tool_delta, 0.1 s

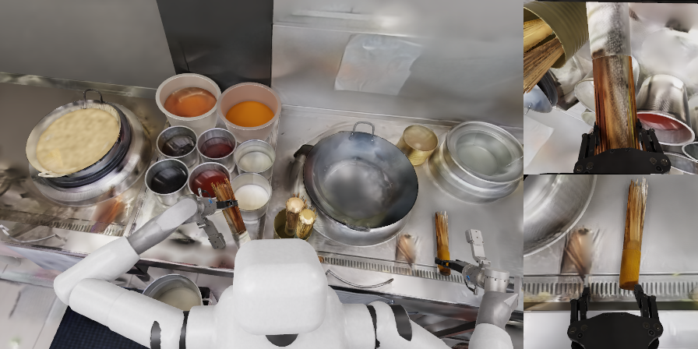R 693 1159 371, 4 85 52, 99 1 -10, 68. L -113 1026 528, 34 82 46, -91 41 -6, 50. Camera 1293, 1 84 54, 100 -1 0

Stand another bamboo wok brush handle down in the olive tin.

R506521519495498507501 L501497500501500500459
